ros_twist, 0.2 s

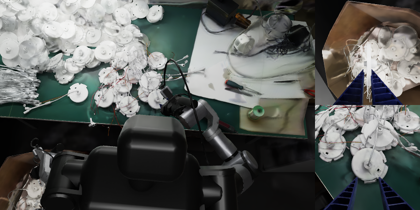R 409 -51 87, 45 49 -74, 72 -70 -2, 43. L 33 536 -57, -12 56 -82, 50 -68 -54, 15. Camera -39 -38 1320, 33 1 -94, 7 -100 1

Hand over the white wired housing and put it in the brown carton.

right_twist: {linear: {x: 0.000, y: 0.000, z: 0.000}, angular: {x: 0.00, y: 0.00, z: 0.00}}
right_gripper: {position: 0.044}
left_twist: {linear: {x: 0.014, y: -0.001, z: -0.267}, angular: {x: 0.37, y: 0.21, z: 0.14}}
left_gripper: {position: 0.000}
